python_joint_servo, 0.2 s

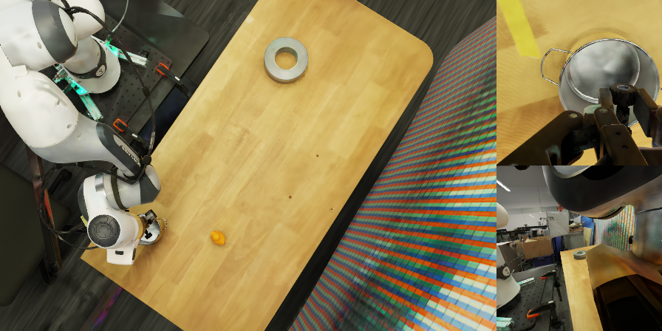R joints -30 17 -4 -135 3 152 -22, 427 -288 109, 0 0 -100, 22 98 0, 20. Camera 659 -69 1429, -7 9 -99, 79 61 -1
arm.servo_j([-0.519, 0.293, -0.068, -2.353, 0.046, 2.650, -0.393])
arm.gripper.move(0.020)

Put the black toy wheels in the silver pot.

arm.servo_j([-0.519, 0.348, -0.063, -2.349, 0.052, 2.698, -0.395])
arm.gripper.move(0.000)
